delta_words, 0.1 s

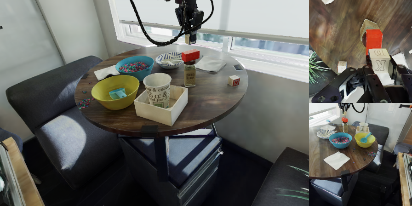R 106 192 629, 12 99 6, -38 -1 93, 29. Camera 383, -7 59 80, 99 11 0

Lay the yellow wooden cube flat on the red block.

R down 2 near 1 tipaway 0 close 29
